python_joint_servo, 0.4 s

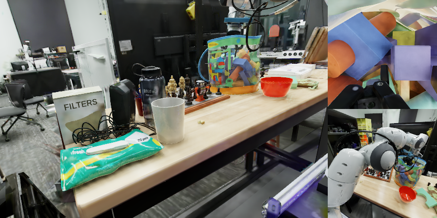R joints -19 36 -15 -61 21 82 18, 617 -264 206, -10 30 -95, 77 63 12, 49. Camera -64 609 271, 81 -49 -32, -54 -84 -8
arm.servo_j([-0.336, 0.628, -0.261, -1.057, 0.364, 1.435, 0.313])
arm.gripper.move(0.049)

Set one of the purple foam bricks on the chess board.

arm.servo_j([-0.312, 0.584, -0.265, -1.147, 0.358, 1.497, 0.310])
arm.gripper.move(0.050)
